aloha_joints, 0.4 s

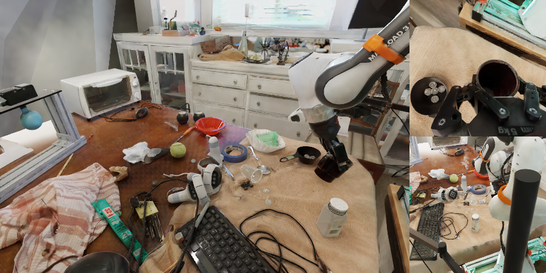R joints -32 1 18 -146 -13 118 -31, 298 -116 99, -51 -7 -86, -39 91 15, 75. Camera 380 533 506, 46 -72 -52, -85 -53 -1
[-0.561, 0.019, 0.312, -2.545, -0.223, 2.064, -0.535, 0.85]

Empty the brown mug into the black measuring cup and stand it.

[-0.454, 0.277, 0.340, -2.342, -0.352, 1.784, -0.177, 0.40]
